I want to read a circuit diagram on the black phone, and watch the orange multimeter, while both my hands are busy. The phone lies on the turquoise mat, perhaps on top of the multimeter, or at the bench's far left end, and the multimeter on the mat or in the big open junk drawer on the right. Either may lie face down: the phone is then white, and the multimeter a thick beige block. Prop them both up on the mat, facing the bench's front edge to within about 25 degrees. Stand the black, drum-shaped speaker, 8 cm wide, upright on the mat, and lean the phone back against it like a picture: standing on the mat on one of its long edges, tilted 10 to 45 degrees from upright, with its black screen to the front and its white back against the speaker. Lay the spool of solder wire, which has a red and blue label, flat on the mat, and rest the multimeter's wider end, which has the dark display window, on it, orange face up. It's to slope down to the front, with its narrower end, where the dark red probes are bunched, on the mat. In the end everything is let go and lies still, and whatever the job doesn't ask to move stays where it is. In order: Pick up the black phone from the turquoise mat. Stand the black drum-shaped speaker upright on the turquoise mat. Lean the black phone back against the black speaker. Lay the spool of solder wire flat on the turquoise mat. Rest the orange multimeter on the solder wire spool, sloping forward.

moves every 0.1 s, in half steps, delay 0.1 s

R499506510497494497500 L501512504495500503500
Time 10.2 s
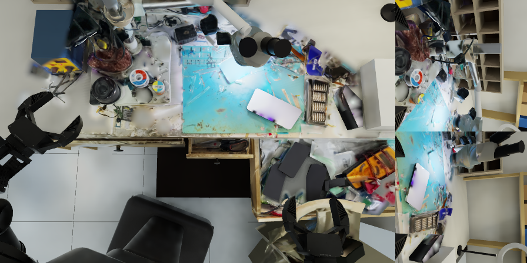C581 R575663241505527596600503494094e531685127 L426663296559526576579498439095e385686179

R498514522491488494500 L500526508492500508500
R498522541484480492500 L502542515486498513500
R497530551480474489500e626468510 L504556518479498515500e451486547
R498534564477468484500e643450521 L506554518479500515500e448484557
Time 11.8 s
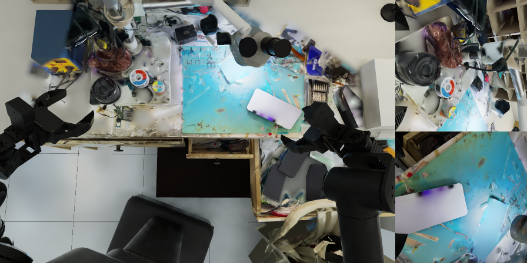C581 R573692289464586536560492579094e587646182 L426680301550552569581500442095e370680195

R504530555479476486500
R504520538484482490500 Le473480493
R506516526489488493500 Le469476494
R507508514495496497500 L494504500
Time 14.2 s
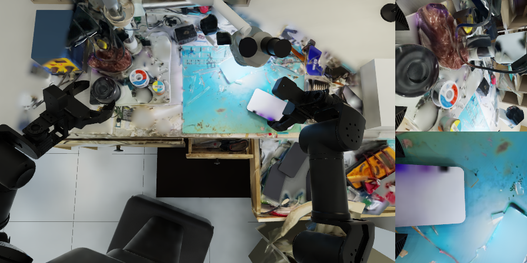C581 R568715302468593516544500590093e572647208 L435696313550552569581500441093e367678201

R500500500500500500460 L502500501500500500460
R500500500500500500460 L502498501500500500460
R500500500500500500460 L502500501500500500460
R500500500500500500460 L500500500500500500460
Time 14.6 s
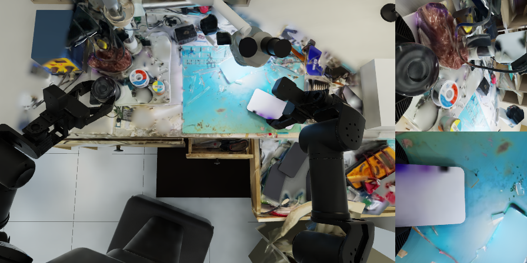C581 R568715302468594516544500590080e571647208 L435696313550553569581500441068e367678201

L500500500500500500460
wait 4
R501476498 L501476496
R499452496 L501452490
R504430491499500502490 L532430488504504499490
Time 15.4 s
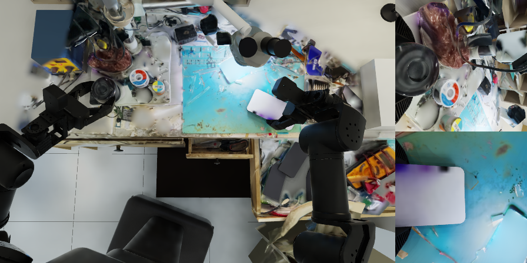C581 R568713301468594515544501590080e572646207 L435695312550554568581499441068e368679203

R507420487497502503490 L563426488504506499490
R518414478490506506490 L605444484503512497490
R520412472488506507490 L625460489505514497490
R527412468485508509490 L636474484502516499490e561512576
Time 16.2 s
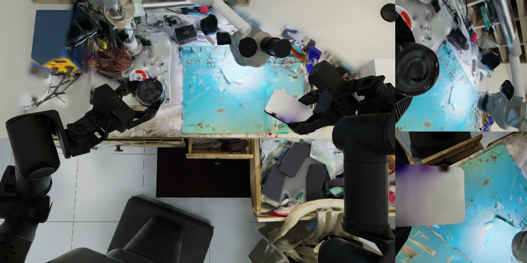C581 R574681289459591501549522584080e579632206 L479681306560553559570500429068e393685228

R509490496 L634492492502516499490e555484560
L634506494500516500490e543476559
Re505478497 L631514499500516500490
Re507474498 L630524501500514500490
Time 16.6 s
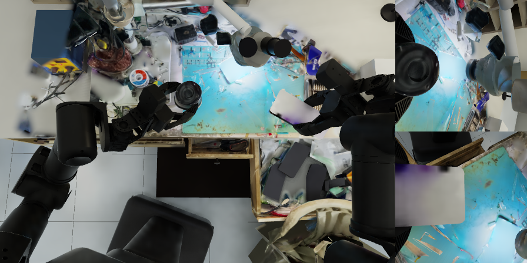C581 R575680289459591500550523584080e580629205 L503682305566552554564500423068e404683238

R507498498 L631530499500516500490
L629536503500516500490e553470543
L626538508500514500490e558468540
L624540510500514500490
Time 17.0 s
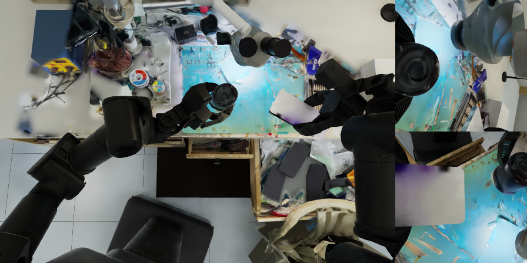C581 R575680289459591500550522584080e581626205 L532690306572552546555500416068e418677246

Re505474497 L624540508500514500490
Re505472497 L618540508500512500490
R507498498 L612538507500512500490
L575540505500508500490e554466516
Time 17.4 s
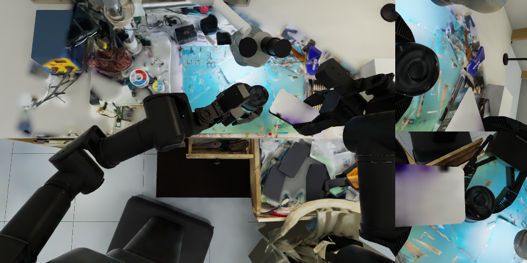C581 R575680289460592500550522584080e581624205 L553697307575552540547499412068e430672250

L542544507e528476511
L512538509
L504526499
Re502482499 L504508499
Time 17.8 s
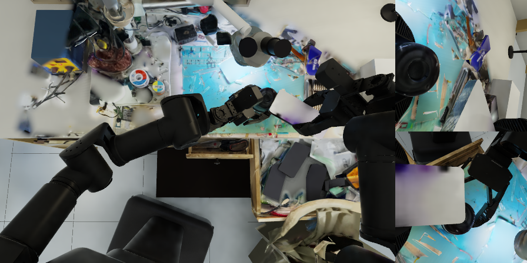C581 R575680289459591500550522584080e581623205 L561705308576553538545500411068e437668251

Re502482499 L503502497e498494506
R504500499 L503496497500502500520e498494508
L502498501502502501520
L501496502500500500518
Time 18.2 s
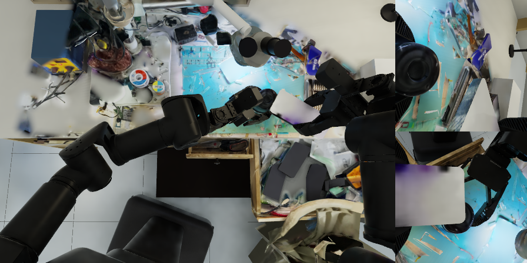C581 R576680289460592500550522584080e581622205 L561706308576552538545500411073e437668252

L501500498498500499509
hold
hold
hold
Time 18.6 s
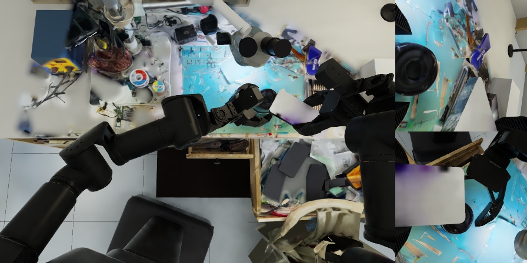C581 R575680289459591500550522584080e581621205 L561706308576552538545500411087e437667252

hold
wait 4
L486482492
L471462486
L459440481508504500500
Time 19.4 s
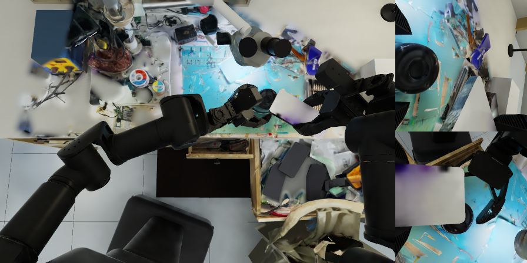C581 R575680289459591500550522584080e581621205 L559704307576553538545499411087e434668253

L453428475513508499500
L465440476527516499495e434488524
L479456484540522498495e437482527
L490474483545526501492
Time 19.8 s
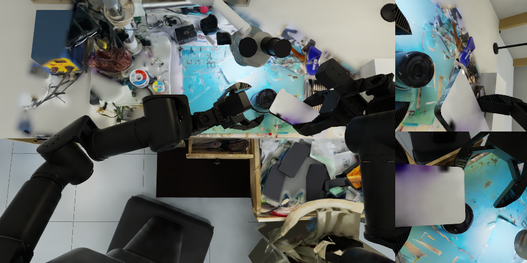C581 R575680289459591500550522584080e581621205 L552691303580546539538511408085e423667256

L494478484546528500494
L496480482546528500493
L491484485547526502495
L494480484548528500493
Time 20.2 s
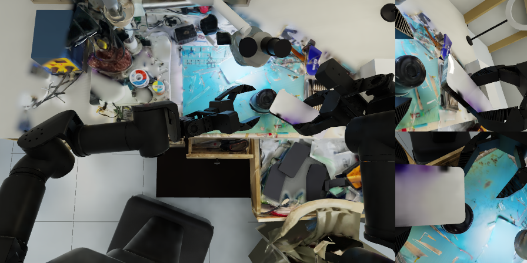C581 R575680289459591500550522584080e581621205 L550686301587533536520542411077e413663260

L493480486546528500494
L492484490545526501492
L492482492545526501494
L492482492545526501492
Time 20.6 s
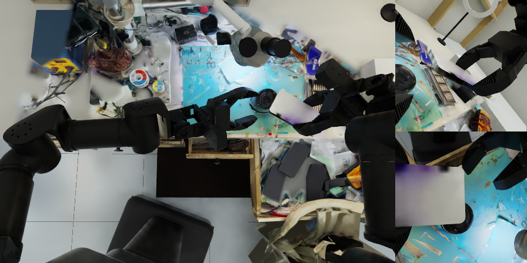C581 R575680289459591500550522584080e581621205 L549681297594522527504569428070e407659262

L491482494548526500495e490486508
L491482494548526500493e494486507
L491484496545524501495
L492484498541522500493
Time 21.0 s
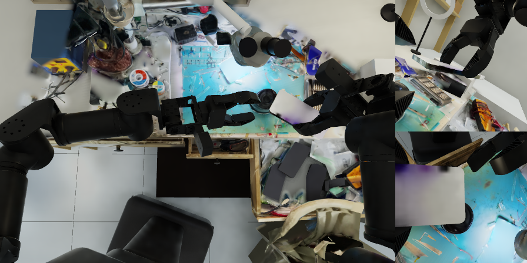C581 R575680289459591500550522584080e581621205 L548677294598514513493589456062e405655264

L494484498535520499495
L496490501525514500500
L498492499518510501500
L501494498510504501500
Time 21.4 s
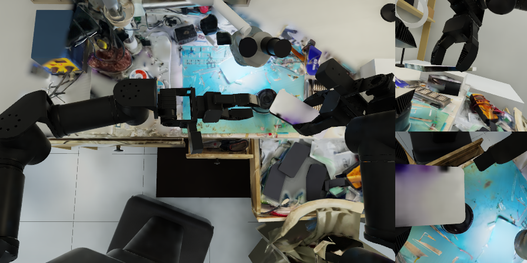C581 R575680289459591500550522584080e581621205 L546674293599512504489597477057e406651267

hold
hold
hold
hold
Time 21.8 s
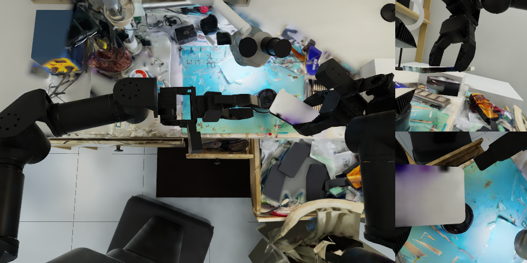C581 R575680289459591500550522584080e581621205 L546673293599512503489597480057e407651267

L518504503
L536508503
L551508501499500498492
L555508502499498498492
L551508503499498498488
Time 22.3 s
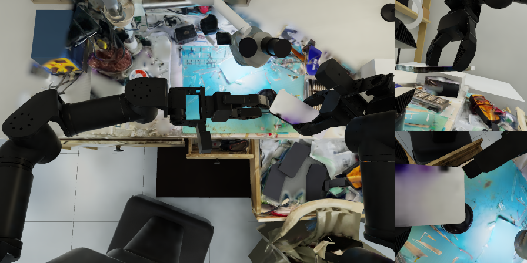C581 R575680289459591500550522584080e581621205 L554675294599512503489597480053e413651267

L543506501500500500492
L536506503500500500488
L534504503500500500491
L518502501500500500460
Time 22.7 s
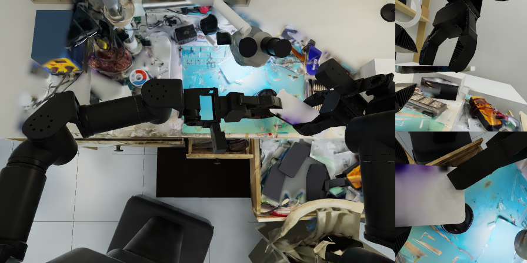C581 R575680289459591500550522584080e581621205 L563676294599511504490597479039e422652266

L506498502500500500461
L499500502500500500472
L499498502500500500489
L500498500500500500489
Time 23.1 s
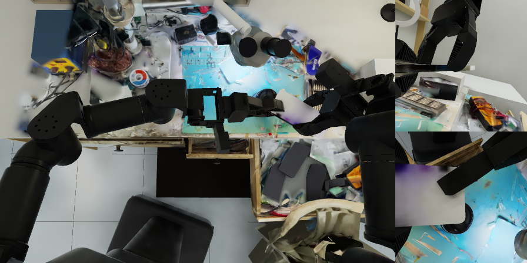C581 R575680289459591500550522584080e581621205 L564676294599512503489597480012e424652266

L502498501500500500489
L499498502
L499498502
L500498500
hold
R500500500500500500515
R500500500500500500515
R500500500500500500513
R500500500500500500507
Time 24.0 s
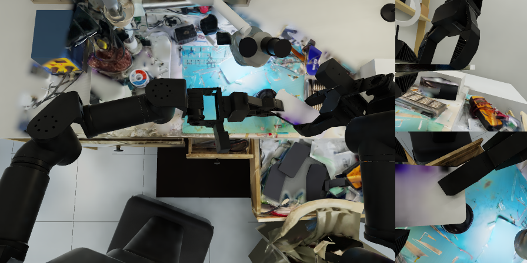C581 R575680289459591500550522584089e581621205 L564676294599512504489597479011e424652266

hold
hold
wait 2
R508480500
R518460501
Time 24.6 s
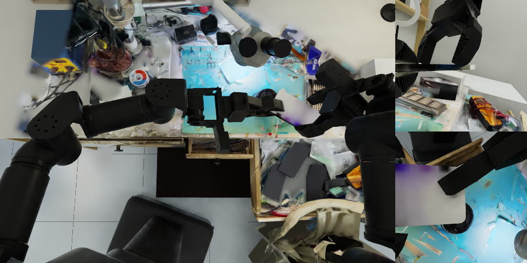C581 R575679289459591500550522584094e581621205 L564676294599512503489597479011e424652266

R529438501
R532426502
R528436503 L498502499491498502490
R522452502 L494504498482496504490
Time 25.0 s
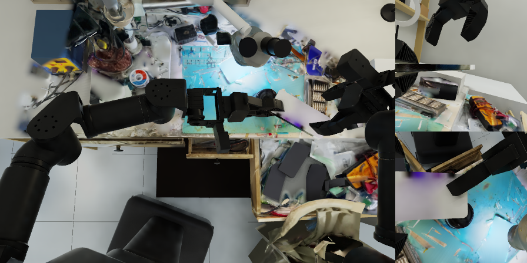C581 R582665289459591500550522584094e580615206 L564676294599512504489597477011e423652266

R510478501e495472503 L488508497471492507490
R504494501e498476501 L483512495462490511490
R505502497 L482510491454490511490
L480508491449490512490
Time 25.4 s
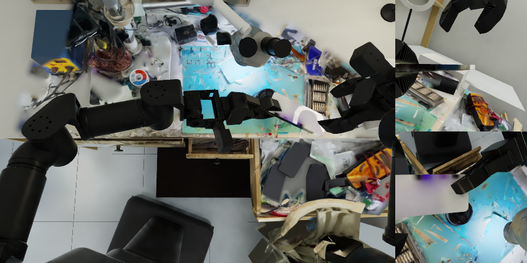C581 R583663289459591500550522584094e580611207 L561678294598519506485589456011e420653266

L480510491449490514490
L480508491451488514490
L480508491449488512490
Re498484499 L478508488449490512490e490518491
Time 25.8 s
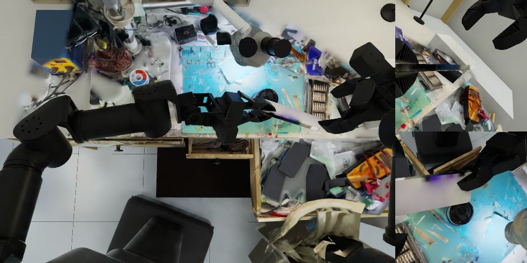C581 R583663289459591500550522584094e580611207 L557680292595531505483565426011e416655265

Re498480499 L477510492449490514490e494516490
R506500500 L480506491449488512490
L482506491449488512490
R496500501 L483506487449490512490
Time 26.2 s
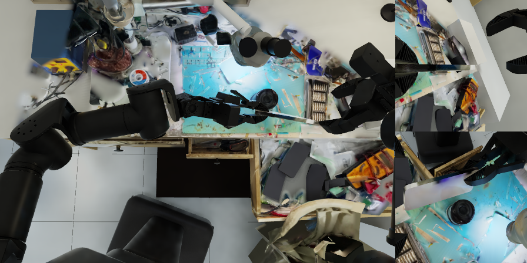C581 R583663289460591500550522584094e579609207 L552682290591542498486526405011e415657264

L482508491449490514490
L483508494449488514490
L482510497449488512490
Re496482501 L482510499449488512490
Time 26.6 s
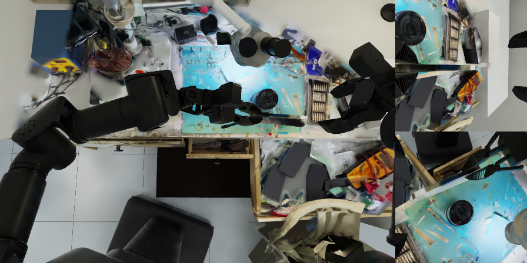C581 R583663289459591500550522584094e579608207 L549684288587548490492493401011e417657264

Re496482501 L482524506453488513490
R506500500 L485530511460490510490
R500500500 L491540518478494505490
L498544524493498502490
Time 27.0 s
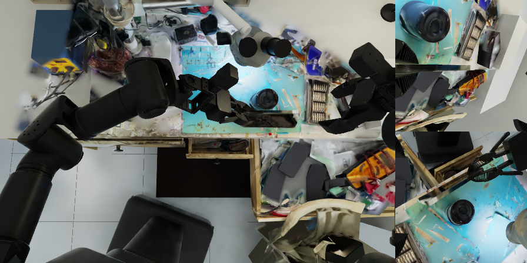C581 R583663289460592500550522584094e579607207 L546689290584551481501464407011e421657264

L499532512
L500514500
hold
hold
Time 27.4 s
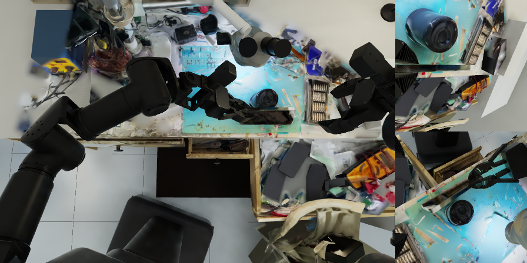C581 R583663289459591500550522584094e579606207 L545694292584551481502463407011e422657264

hold
hold
L500512506
L500526515501502498490
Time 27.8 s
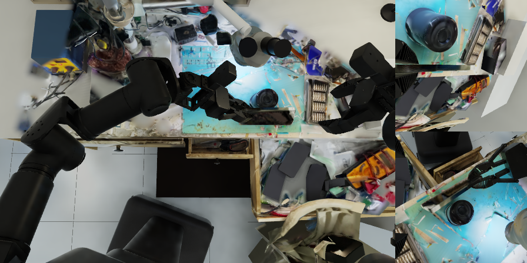C581 R583663289459591500550522584094e579606207 L546694292584551480501462407011e422657264

L497532518
L498532514
L500524508
L499520504
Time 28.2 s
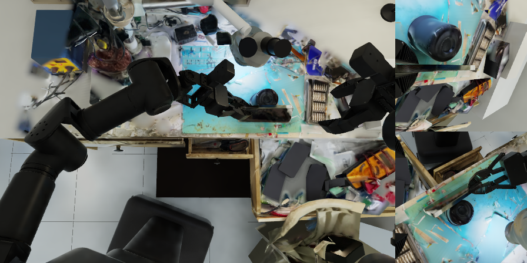C581 R583663289459591500550522584094e579606207 L545699295584550480500463407011e424657263

L499512502
L501508498
L501504498499502502525
L499504498499502502525
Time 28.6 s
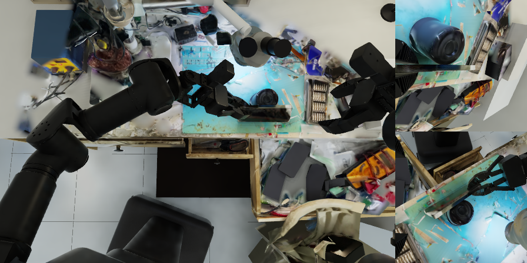C581 R583663289459591500550522584094e579606207 L546701296584550480500463407013e424658263

L498504499500500500522
L496506499500500500509
L496506501
hold
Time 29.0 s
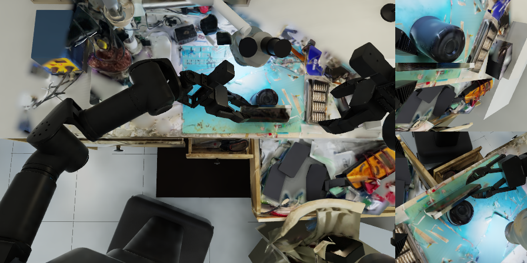C581 R583663289459591500550522584094e579606206 L546701296584550480500463407035e424657263

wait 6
R511508497502508499500 L482488506
R521516491503516497500 L463476509
R539526479503528497500 L438460515501496502506
R546532475505534495500 L426452516501494502506
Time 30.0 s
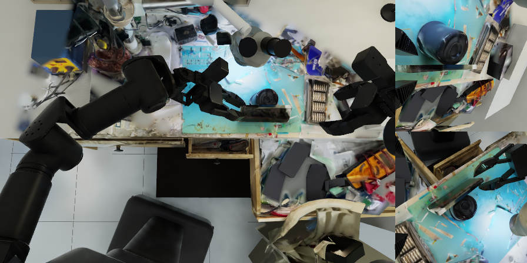C581 R586665288461592505557520579094e582607203 L540699297583551480501463407036e419657264

R558540470507542496500 L412454518505484505509
R560542468508546494500 L407462517506476510506
R563546465508548494500 L404462512507472512509
R561546466507548496500 L401464515509468515506
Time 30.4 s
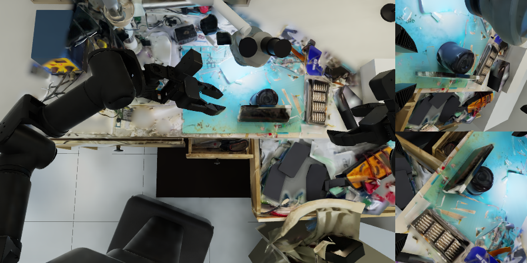C581 R599674283470593522580512558094e589609191 L521691301582557493516466407044e403657263

R563548465507548496500 L399466513509468515509e444524469
R565548465508548494500 L397466514507468512506e452524469
R565548465508548494500 L397470514507466512509
R565546465508548494500 L394478520509466515507
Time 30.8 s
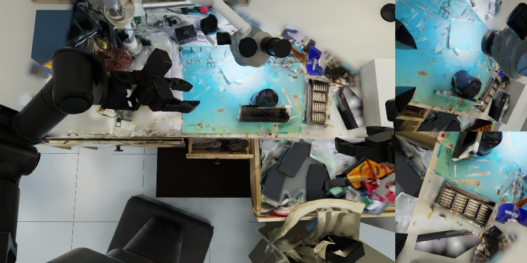C581 R614685276487592537597504523094e594614179 L497684306572567519545476414054e389659257

R565546463508550494500 L395486516509466515510
R567548464510550494500 L392492519509464515507e425478472
R568548462507548496500 L392500517509466515509e419470471
R570548462507550496500 L390508517508466519507
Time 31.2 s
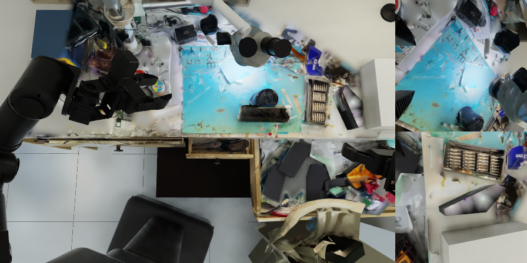C581 R628694269507589544599499487094e596620171 L475682310557572541568487427064e376658251

R572548463508550494500e503538466 L400512511506468516509
R573550459508550494500e500538467 L404512512507470514506
R568552460510550494500 L426512507505478512506
R570550460508550494500 L447508505502484507500
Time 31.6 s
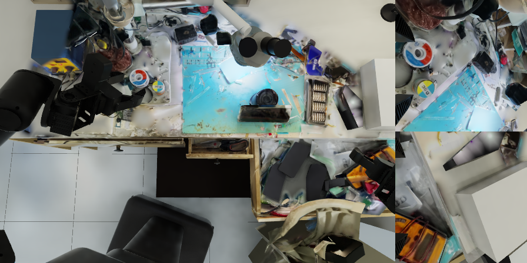C581 R640702263525586545590497456094e596626166 L458684313541574553581497442072e366654246

R569552458506550493500 L475504500501492502500
R570550460508550494500 L492500498
R559546464505542495500
R552540468505536495500
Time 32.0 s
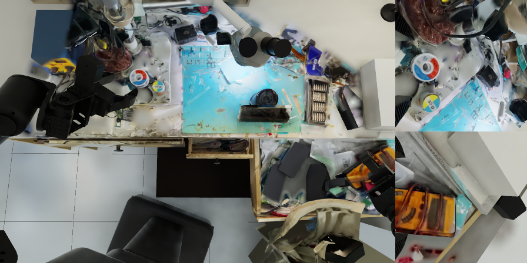C581 R654712256544582537569496428094e595631163 L453685314536575556584499446074e363653243

R537528479505526497500
R527522482503520497500
R515510491501510498500
R503504497
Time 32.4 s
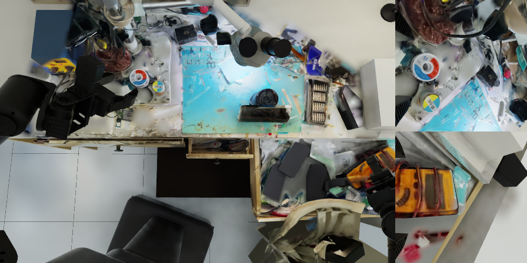C581 R661717252552580531555497417094e595634164 L453684314536575556584500446074e363653243

R502500499
R504498499
hold
hold
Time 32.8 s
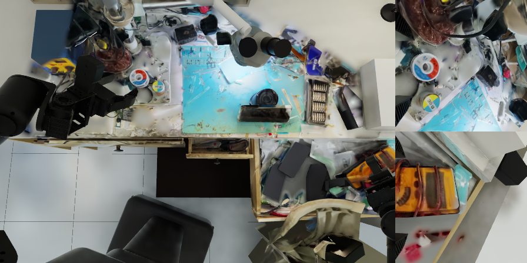C581 R661717252552580531555497416094e595634165 L453684314536575556584500446075e363653243

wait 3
R502518507 L506516510
R503538511 L512530518
R505552514 L517548523
R514552510 L521556530
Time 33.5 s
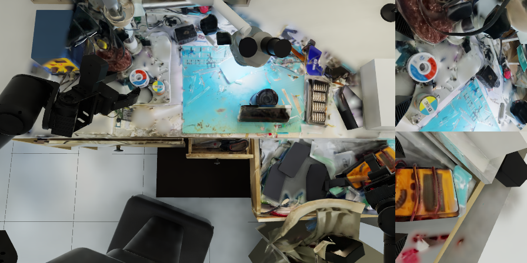C581 R662721254552579532555497417094e594637168 L454688316536574556584500446074e365655244

R518542509 L520554528
R519534507 L518546525
R517528506 L515536522
R515526506 L513530520
